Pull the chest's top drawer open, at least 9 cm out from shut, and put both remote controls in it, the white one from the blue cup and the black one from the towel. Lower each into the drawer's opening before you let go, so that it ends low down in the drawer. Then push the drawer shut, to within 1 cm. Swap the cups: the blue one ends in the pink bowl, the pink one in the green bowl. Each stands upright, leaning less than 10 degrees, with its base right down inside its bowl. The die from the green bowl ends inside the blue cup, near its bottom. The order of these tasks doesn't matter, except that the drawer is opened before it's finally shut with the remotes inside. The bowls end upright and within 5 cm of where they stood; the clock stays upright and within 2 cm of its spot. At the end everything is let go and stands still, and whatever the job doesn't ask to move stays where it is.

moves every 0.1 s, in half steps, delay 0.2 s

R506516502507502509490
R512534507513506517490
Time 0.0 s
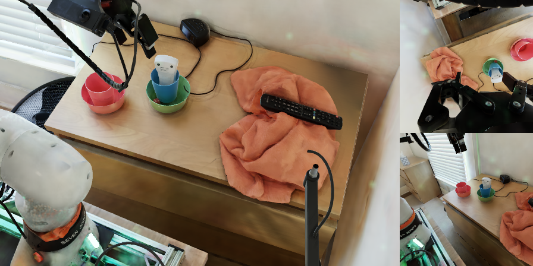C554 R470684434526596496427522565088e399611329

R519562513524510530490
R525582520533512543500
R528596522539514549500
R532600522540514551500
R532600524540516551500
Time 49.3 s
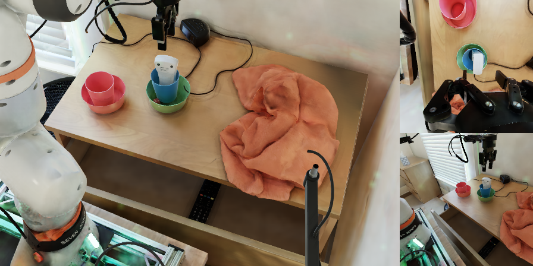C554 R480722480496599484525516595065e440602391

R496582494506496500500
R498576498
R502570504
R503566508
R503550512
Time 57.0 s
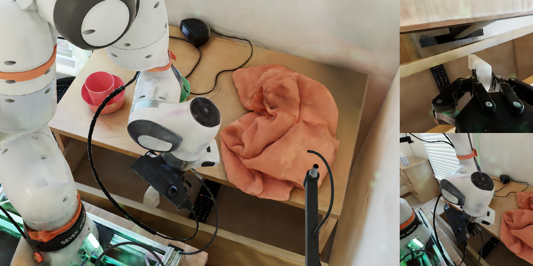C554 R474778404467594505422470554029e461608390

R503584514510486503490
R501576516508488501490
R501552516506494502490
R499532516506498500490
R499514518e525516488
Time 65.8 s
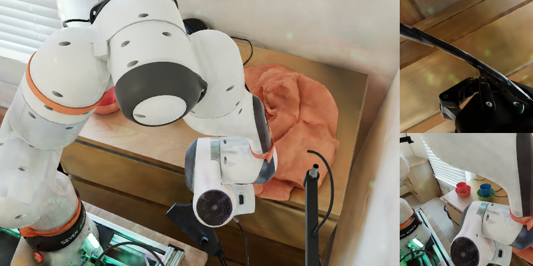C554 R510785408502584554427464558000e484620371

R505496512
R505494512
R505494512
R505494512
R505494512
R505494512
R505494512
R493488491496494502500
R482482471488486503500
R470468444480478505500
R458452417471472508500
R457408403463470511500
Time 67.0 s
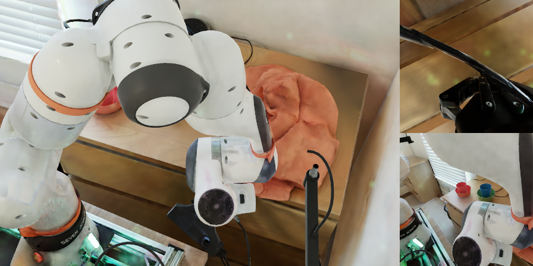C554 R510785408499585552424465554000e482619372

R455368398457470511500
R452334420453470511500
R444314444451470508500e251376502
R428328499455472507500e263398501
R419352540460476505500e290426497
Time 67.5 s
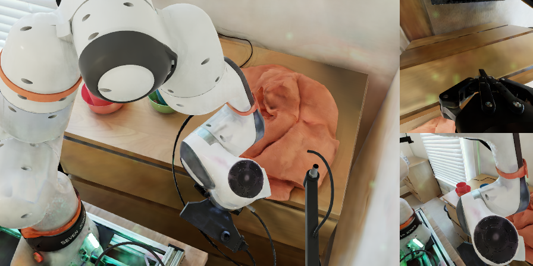C554 R509770398482594531415470543000e467609374

R416388574464480501500
R421420586468482500500
R431444587470484500540
R442454586472486502540
R455454589474490500540
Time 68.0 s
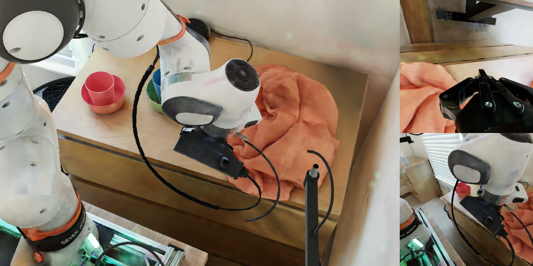C554 R497749419477597509409475533000e441599377

R465454592474492496540
R469458594479496490540
R469464596481500487540
R471474598487506481537
R473480598492512477524
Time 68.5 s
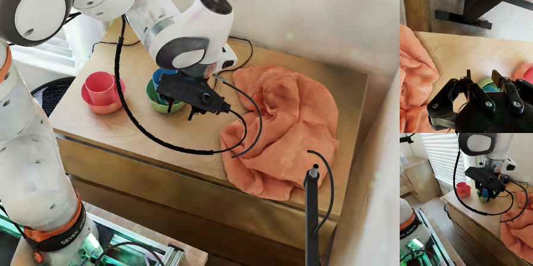C554 R487740445479598498406480528063e436599381

R477486599496516474512
R483492599500518468500
R492496578500518472500
R502500554502516476500
R517504519499512484500
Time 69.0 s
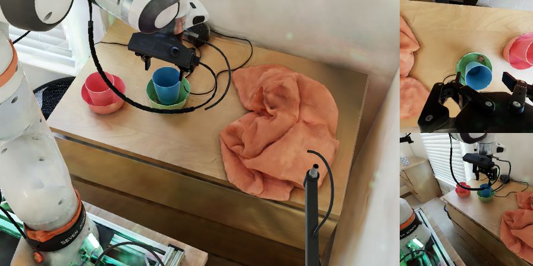C554 R476735470493600500406493533087e435599385

R531508494497510488500
R536508479495508492500
R536508475495506492500
R534508472495506492500
R534508470495506492500
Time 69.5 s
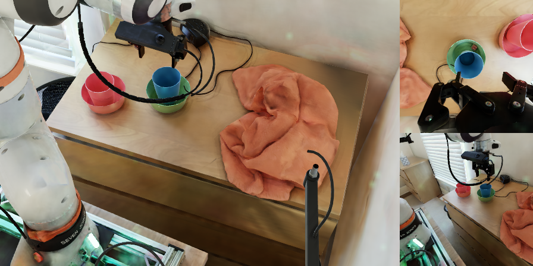C554 R474735476496600502407496535087e436600387

R532506472496504494500
R524506476496502496500
R513506483
R503504490
R496502496
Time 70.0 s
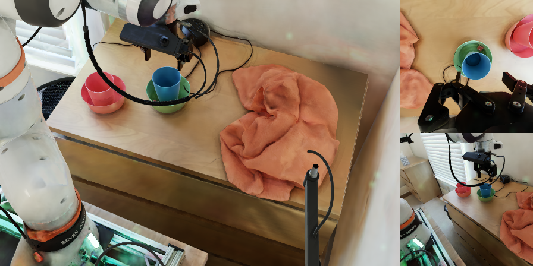C554 R479735473499600500407499538087e437600387

R496500500
R496498500
R496498502
R496496502
R496496502
R498496500
R498496500
hold
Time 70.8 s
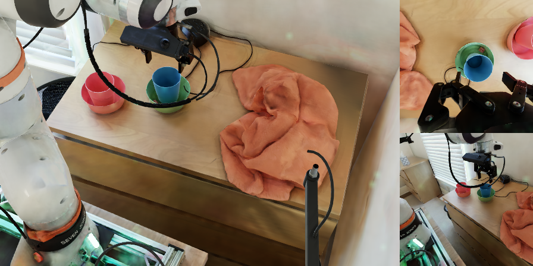C554 R479736472499600500407500538087e437600387

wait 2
R502514502
R504530504
R504546504
R504560506
R502568506
R502572506
R504570506
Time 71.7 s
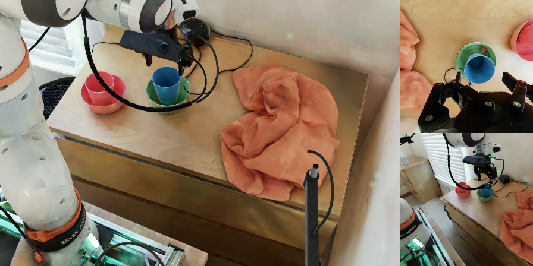C554 R479741472502600500407502537087e440601389

R504568506
R504564506
R502560506
R502546506
R504532506
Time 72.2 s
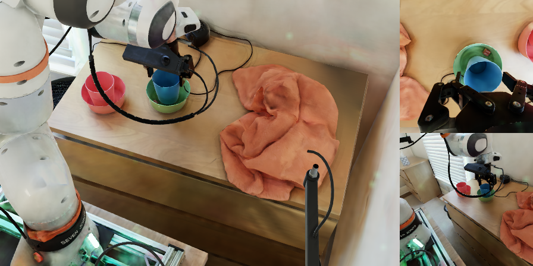C554 R479751472501600500407501537087e448604393

R505520508
R507512509
R507510509500502500460
R507510509500502500460
R505512508500502502460
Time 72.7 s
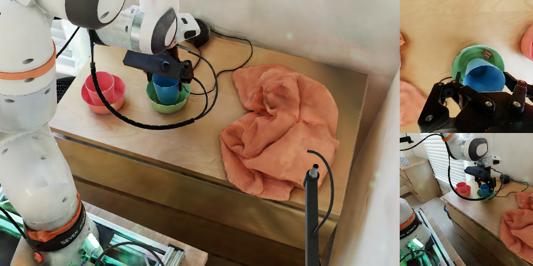C554 R479753472500600500407500537087e450605394

R504512506500500502460
R502512504500500502460
R500510502500500502460
R498510500
R496510498
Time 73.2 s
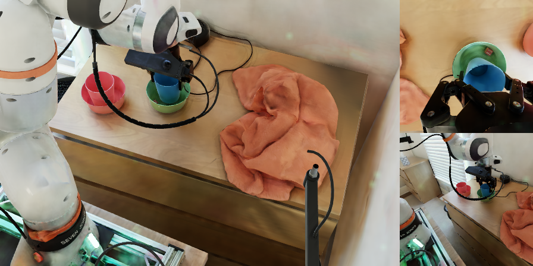C554 R480753473501600501407501538076e450606395

R496510498
R496510498
R496484498
R496456498
R494416496
R494378494
R497368488
R497374480
R494410475
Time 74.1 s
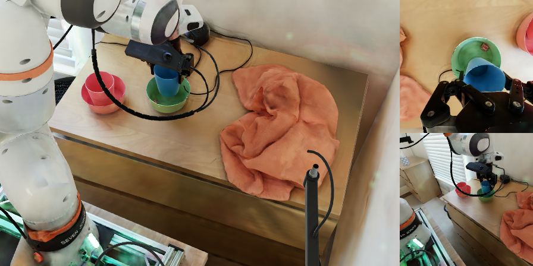C554 R480744476499600501408498539076e447604393

R492444473
R490470475
R490484475
R488488477
R490486477
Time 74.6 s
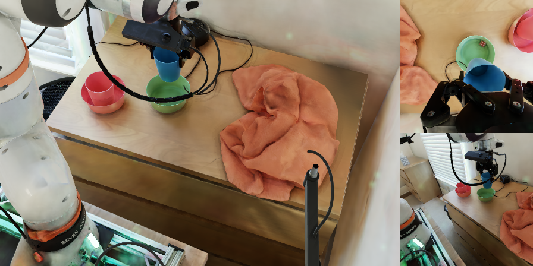C554 R481735476501600501408501539076e438600388

R491486479
R495484484
R497486488
R496492494
hold
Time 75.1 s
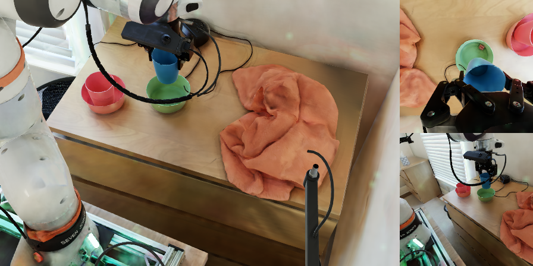C554 R479733473500600500407500538076e436600386

hold
R502504504
R502504506
R502504506
R502504506
R502504506
R502504506
R502504506
R502504506
R486502525
R471502544500496502490
R444500576500494502490
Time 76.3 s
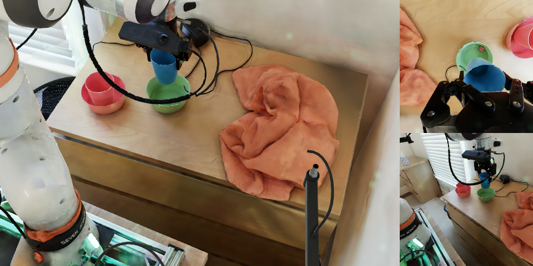C554 R479733472500600500407500538076e435600386

R423498599500492500490
R409500614498492498490
R407500618496490498490
R422526601496492498490
R440550586496494498490
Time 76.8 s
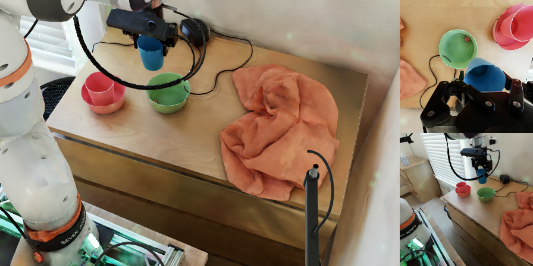C554 R466732488499600502405499532076e439602391

R468578556
R486596533
R500594522
R503584514
R503564514
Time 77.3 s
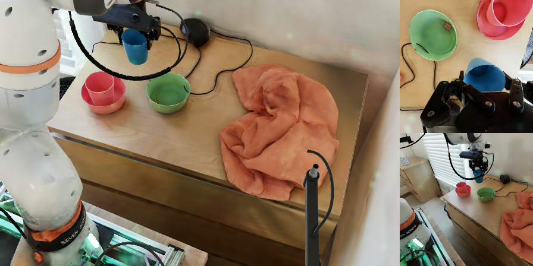C554 R458744497498600499404498529076e448608401

R501548514
R499534514502502494490
R499526514502500494490
R499516512503500492490
R499510512503500492490
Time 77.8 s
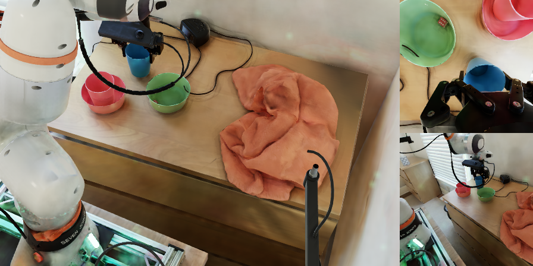C554 R458754497497600499404497529076e454613407

R499510508500502494490
R497510508
R497510508500500494514
R497510508500500494512
R498510506500500496512
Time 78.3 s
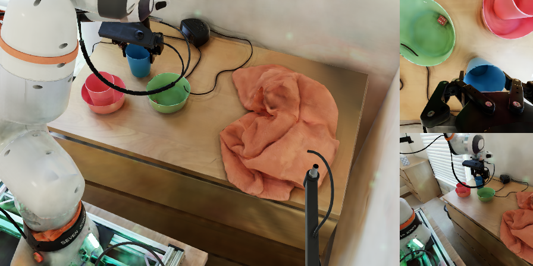C554 R458754498498600499404498529076e454613408

R498508506502502498509
R502504504
R504496504
R504492500
R502490500
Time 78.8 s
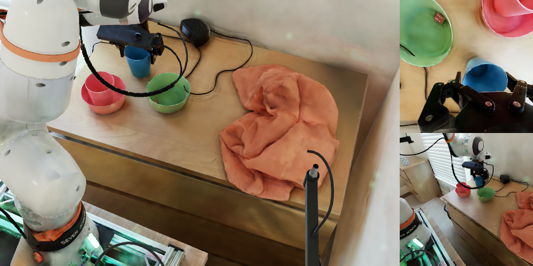C554 R458756499499600500405499530087e454614409

R500492498
R500494496
R498494496
R498488494
R498482494
R498482494
R498484494
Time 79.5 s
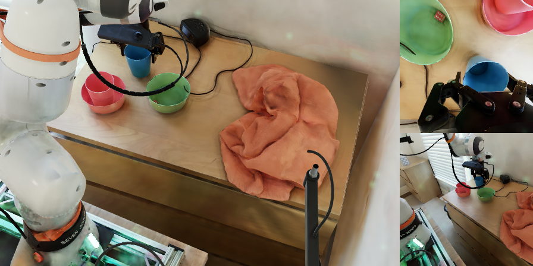C554 R458755500500600501405499530087e454614409

R497488492
R497492490
R497494488
R497494488
R497494488
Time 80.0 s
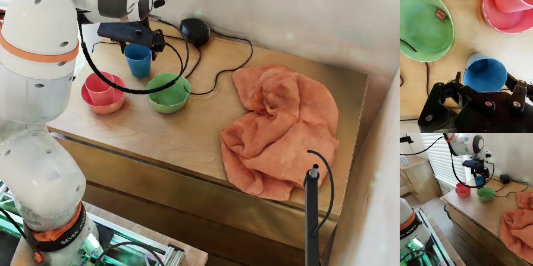C554 R459754500500600501404500530087e453614408

R497496488
R497496490
R497498492
R498500496
hold
hold
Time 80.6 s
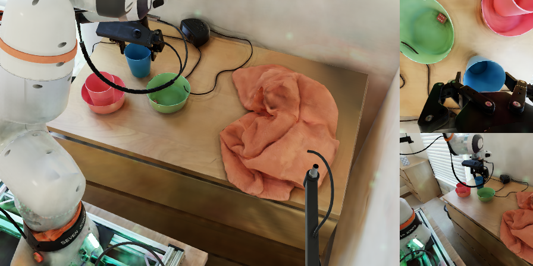C554 R458753499500600500405500530087e453613408

hold
R500474502
R500446502
R509408493
R519380485
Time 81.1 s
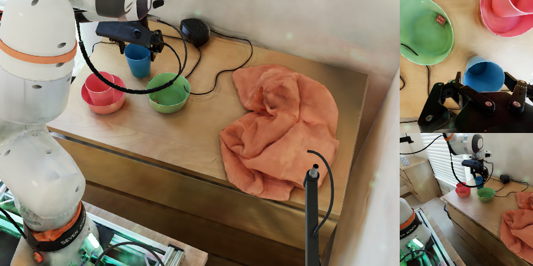C554 R457752499499600500405499531087e451611405

R550394454500502496460
R578420422500506494460
R598460395500508496460
R609486382500510496460
R600516393500508498471
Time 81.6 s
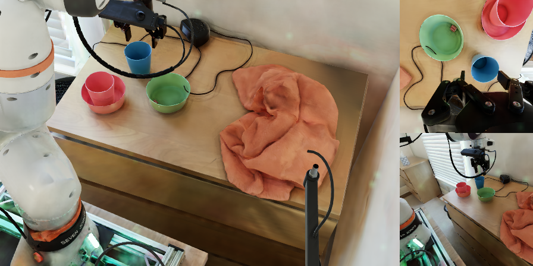C554 R466734491499600500406499534056e444604395

R591534410502508496479
R558548450504504496492
R530554480
R512540503
R507528517504496498500
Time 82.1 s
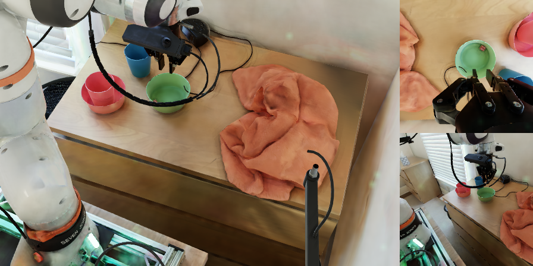C554 R480739472499600498408500540027e441601389

R511518521
R512512521502496496500
R514510521502496496500
R514510521502496496500
R511510521
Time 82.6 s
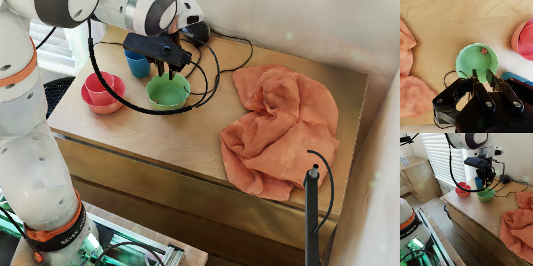C554 R480742472499600499408500539027e443602390

R507508519
R501504516
R499500510
R500498504
R500496498
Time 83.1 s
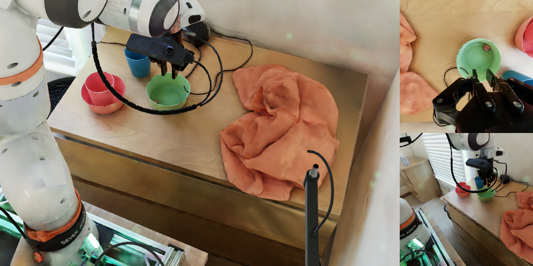C554 R481743475500600500408500538027e445603391

R500496496
R500496494
R500496494
R500496494
R500496494
R500496494
R500496494
R500496494
R497500492498508502500
R493502489496516504500
R487508485494530506500
R483514483491540507500
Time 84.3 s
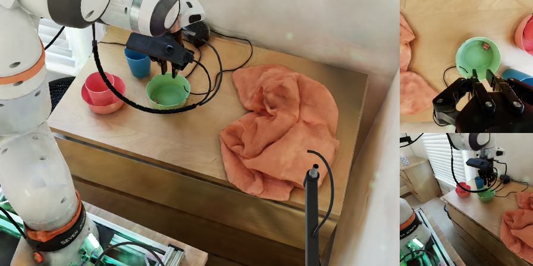C554 R481744475499600499409500541027e445603391

R479518482491548509500
R475522484491552511500
R471526486491552513500
R467530488491554517500
R465532489491554517500
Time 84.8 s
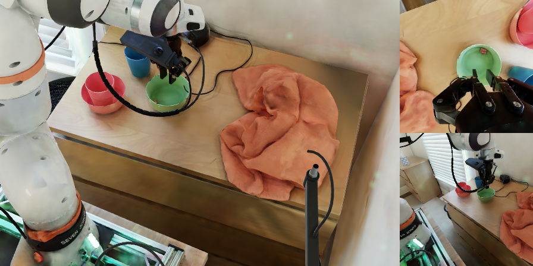C554 R480745471496600494424501565027e446603392

R467534490491554517500
R468544494493548518500
R470552496495542516500
R474564500497528514500
R476574504499516512500
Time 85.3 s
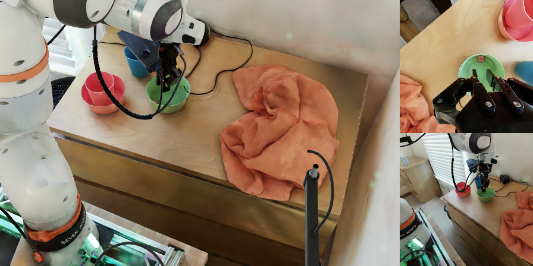C554 R476749467488599490448502585027e448605393

R479574511503508508500
R483572513504506506500
R485564509504504504500
R487556507
R491540507
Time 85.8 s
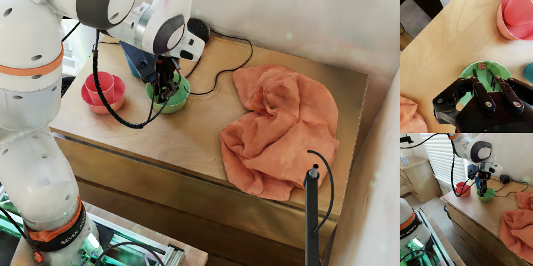C554 R473760466484598490454501589027e454608397

R493526508
R495518508
R495516508
R495514508
R495514508
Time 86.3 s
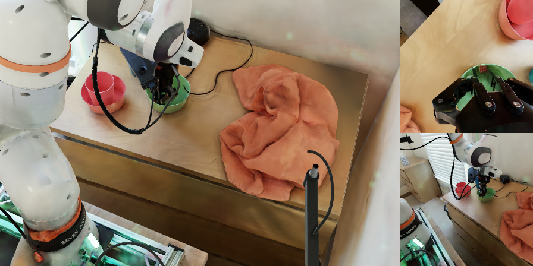C554 R473763466483598490454501589027e456610400

R495514508
R498512504
R500508504
R502502502
R502498502
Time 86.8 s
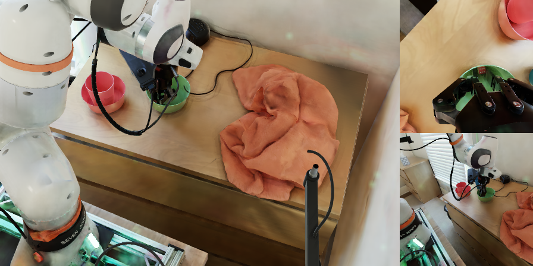C554 R472765467483598491454500589027e457611400

R502496504
R502496502
hold
hold
hold
